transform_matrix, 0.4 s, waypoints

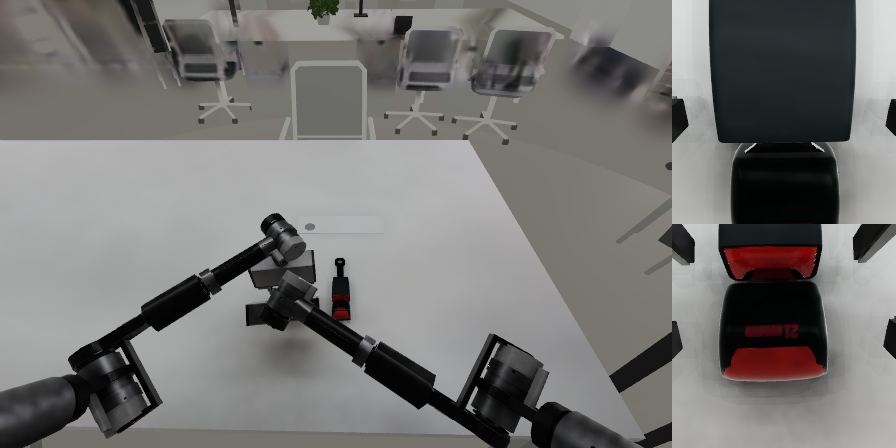R 603 121 43, 60 5 -80, 9 -100 1, 82. L 656 130 31, 14 2 -99, 10 -99 0, 82. Base. Camera 141 0 761, 73 0 -68, -1 -100 -1
right matrix: 0.797 0.092 0.597 0.603 0.078 -0.996 0.049 0.121 0.599 0.007 -0.801 0.043; gripper: 0.082
left matrix: 0.984 0.103 0.145 0.656 0.102 -0.995 0.015 0.130 0.146 0.000 -0.989 0.031; gripper: 0.082
base: 0.000 0.000 0.000

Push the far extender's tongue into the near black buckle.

right matrix: 0.803 0.094 0.588 0.590 0.080 -0.996 0.050 0.094 0.590 0.007 -0.807 0.113
left matrix: 0.984 0.104 0.141 0.651 0.104 -0.995 0.012 0.153 0.142 0.002 -0.990 0.106; gripper: 0.081
